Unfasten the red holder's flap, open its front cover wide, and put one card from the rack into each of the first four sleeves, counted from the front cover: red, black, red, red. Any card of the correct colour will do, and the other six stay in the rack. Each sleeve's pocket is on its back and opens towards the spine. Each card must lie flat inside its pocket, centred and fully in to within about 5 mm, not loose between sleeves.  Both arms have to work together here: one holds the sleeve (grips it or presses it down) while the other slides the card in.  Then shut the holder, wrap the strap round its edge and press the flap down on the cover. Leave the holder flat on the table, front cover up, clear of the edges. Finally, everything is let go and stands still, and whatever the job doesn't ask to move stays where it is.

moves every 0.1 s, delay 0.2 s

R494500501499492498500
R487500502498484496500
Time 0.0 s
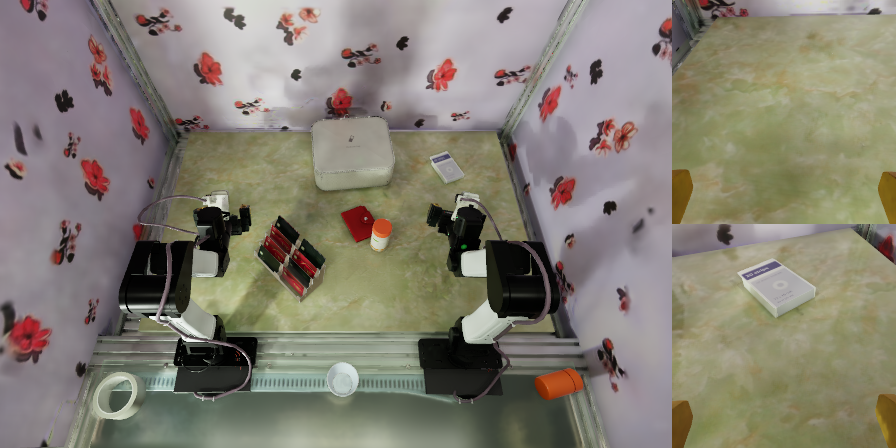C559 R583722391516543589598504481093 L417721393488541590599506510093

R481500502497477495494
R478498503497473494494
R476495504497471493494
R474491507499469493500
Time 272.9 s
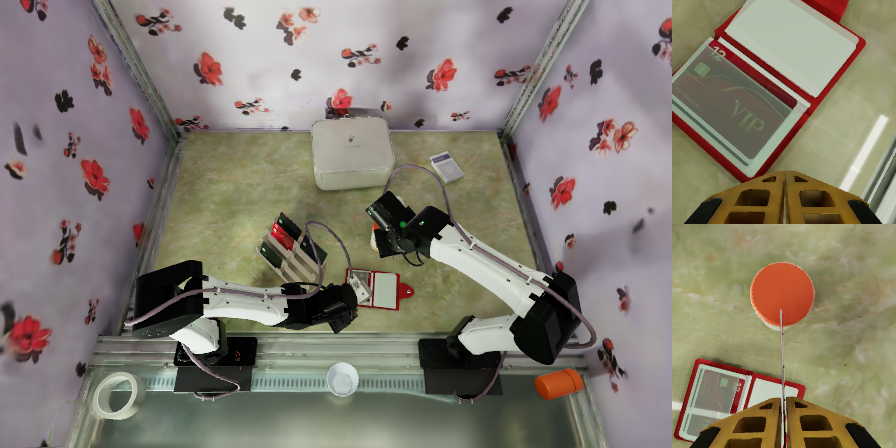C559 R535702354497590543598495517000 L508729323552578533552501415000

R518494489500508511500
R519501490500508511500
R527508488499511512500
R516499493502508512500
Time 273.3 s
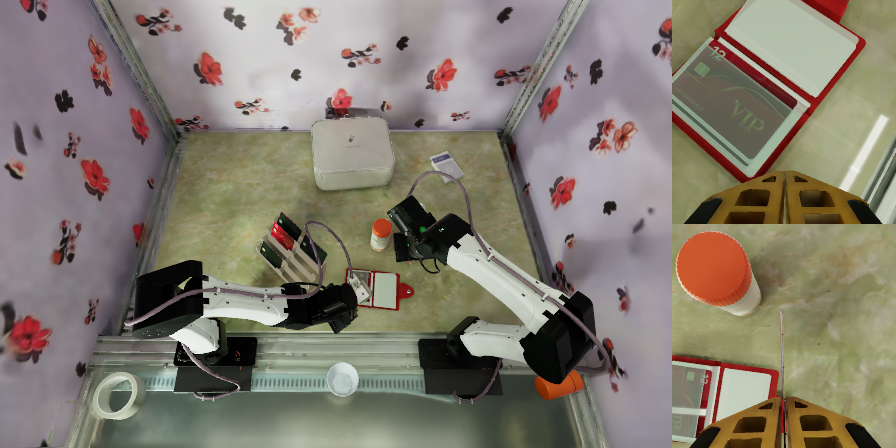C559 R546706350500592539600497506000 L508729323552578533552501415000

R509500496504505512500
R509505498505504512500
R515514496504506511500
R507504501506503511500
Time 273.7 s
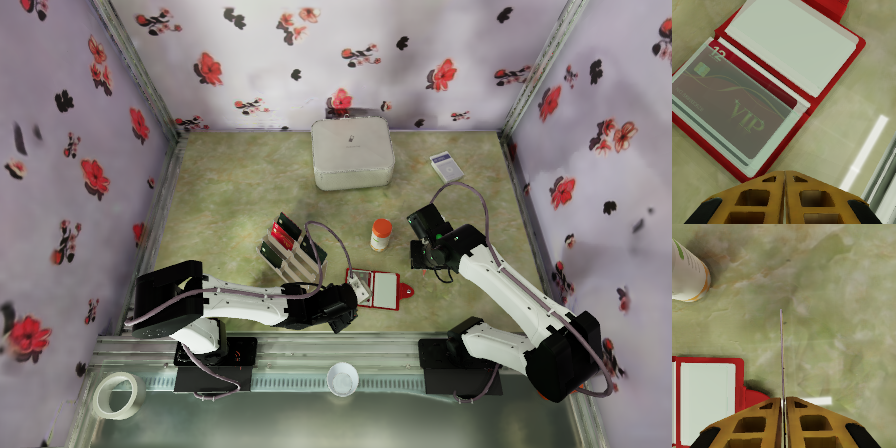C559 R555712347503593536600499495000 L508729323552578533552501415000

R498506506508499511500
R493510510509496511500
R495516509509496510500
R493510511510496509500
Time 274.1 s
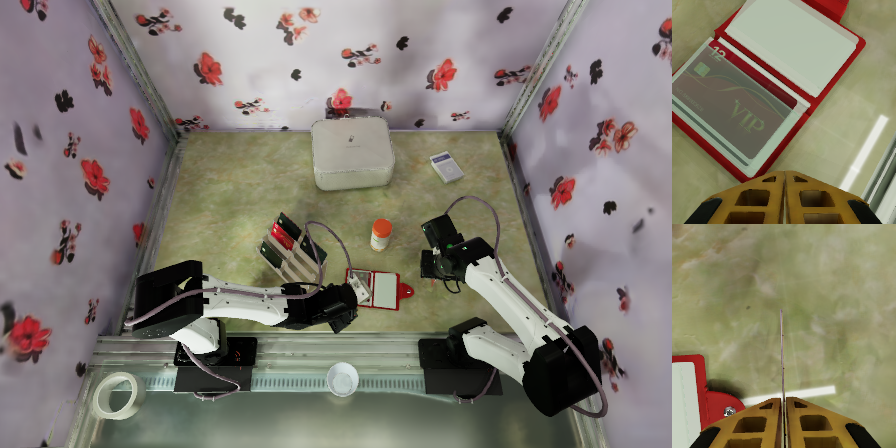C559 R562720343504595532599500487000 L508729323552578533552501415000

R488503516512496510500
R485498519512496510500
R485497519512497510500
R486495517511497509500
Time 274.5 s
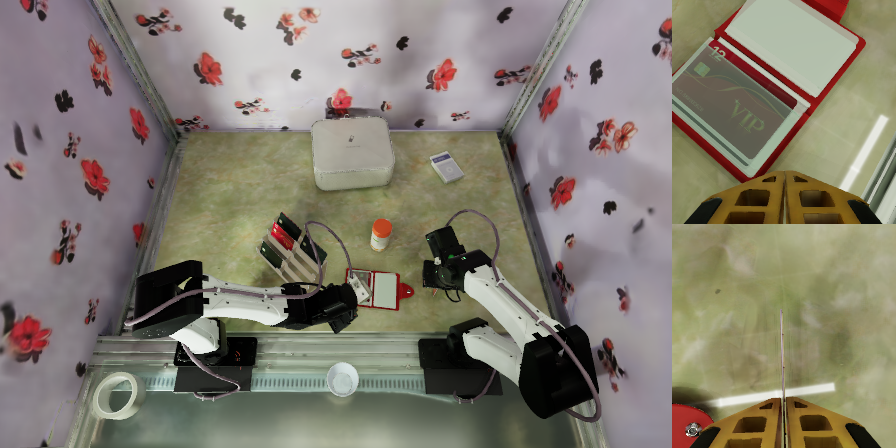C559 R564730341504595531599500488000 L508729323552578533552501415000

R486495515509497508500
R487497512507497508500
R488499510506497507500
R488499509506497507500
